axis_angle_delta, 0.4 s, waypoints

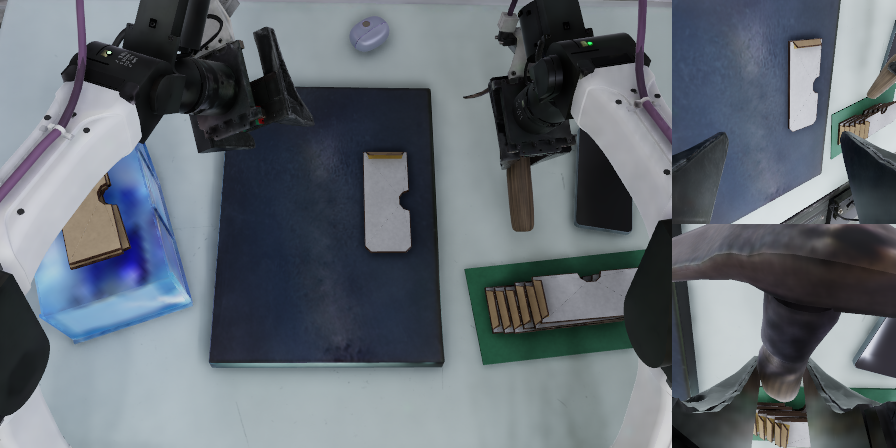R 430 -224 94, 30 5 -95, 15 -99 0, 31. L 420 84 175, 42 -51 -75, 2 -82 57, 84. Camera -4 2 880, 39 1 -92, 2 -100 0

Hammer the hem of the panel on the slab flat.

right position: 0.2 0.1 -2.1; rotation: 0.58 -0.28 -0.77 0.5; gripper: 1.8
left position: 0.0 0.0 0.0; rotation: -0.22 -0.83 -0.50 0.1; gripper: 8.4
